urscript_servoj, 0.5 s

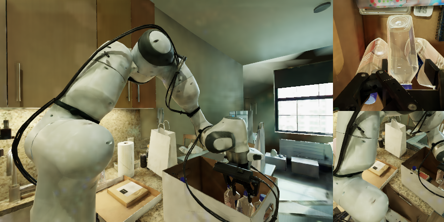R joints 1 29 -25 -124 35 157 -37, 540 -266 181, 17 -4 -98, 25 97 0, 54. Camera -105 -348 547, 81 59 0, 59 -81 -2
servoj([0.0137, 0.5020, -0.4351, -2.1593, 0.6195, 2.7446, -0.6499])
rq_move(91)

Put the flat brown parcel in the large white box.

servoj([0.0883, 0.3801, -0.5290, -2.2095, 0.5060, 2.6803, -0.5704])
rq_move(92)
